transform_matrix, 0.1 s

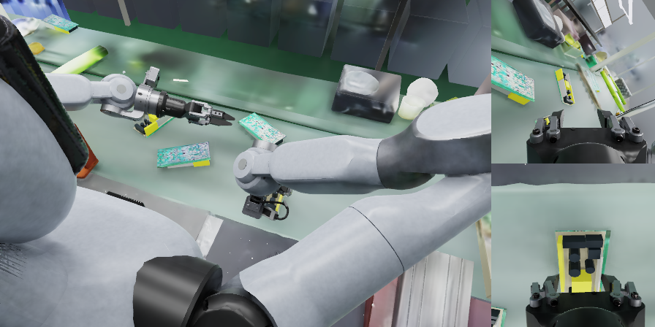R 448 -148 12, 50 0 -87, 0 100 0, 64. L 514 7 164, 26 -93 -26, -41 -35 84, 52. Camera -60 -243 755, 59 21 -78, 34 -94 0
right matrix: -0.868 0.000 0.496 0.448 -0.002 1.000 -0.003 -0.148 -0.496 -0.004 -0.868 0.012; gripper: 0.064
left matrix: 0.874 -0.410 0.262 0.514 0.115 -0.350 -0.930 0.007 0.473 0.842 -0.259 0.164; gripper: 0.052

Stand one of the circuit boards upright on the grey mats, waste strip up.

right matrix: -0.861 0.001 0.509 0.451 0.002 1.000 0.001 -0.147 -0.509 0.002 -0.861 0.035; gripper: 0.024
left matrix: 0.874 -0.410 0.261 0.514 0.114 -0.349 -0.930 0.007 0.472 0.843 -0.258 0.165; gripper: 0.051
